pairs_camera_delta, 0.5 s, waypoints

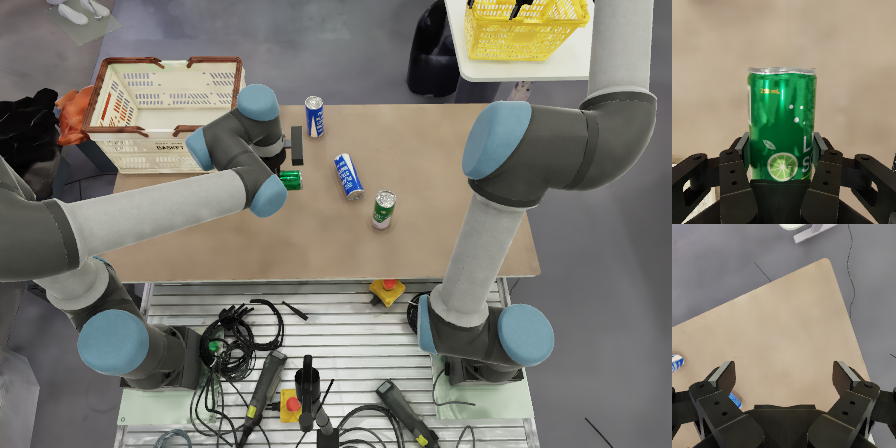R 350 -481 924, -1 44 90, 92 35 -16, 85. L -153 -109 1046, -1 44 90, 6 90 -44, 50. Camera 1045, 1 -43 -90

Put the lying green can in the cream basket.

R: rotation rx=-0.1 ry=+0.0 rz=+0.0 grip=+1 | L: position x=-144 y=-143 z=-100 rotation rx=+0.2 ry=+1.0 rz=+1.7 grip=-40
